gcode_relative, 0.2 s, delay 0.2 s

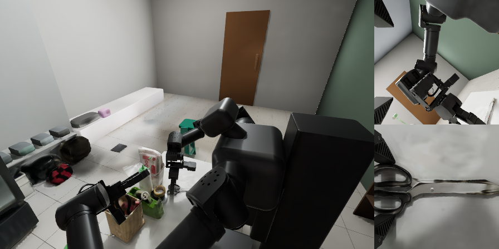R 340 -120 -1, 8 3 -100, -32 95 0, 85. L 360 77 310, -37 -93 4, 70 -31 -64, 108. Camera -25 560 836, 33 -83 -45, -93 -37 0

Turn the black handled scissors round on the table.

T1 G91 G1 X-0.8 Y-0.3 Z5.1 A0.0 B0.0 C0.0 S53.6
